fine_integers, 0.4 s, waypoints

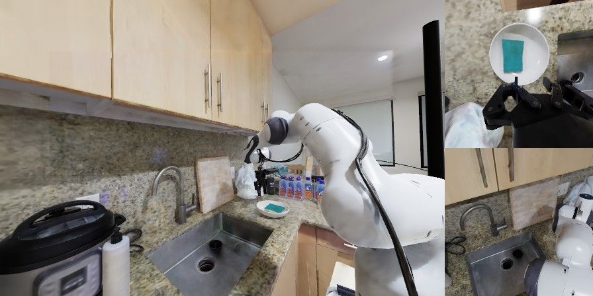R 525 -476 276, -10 0 -99, 3 100 0, 68. Camera 39 401 590, 70 -71 1, -71 -70 -2
52539,-47613,27594,-434,-30396,-19,6826

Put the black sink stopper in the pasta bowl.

56843,-35958,28212,-658,-30020,-72,5001
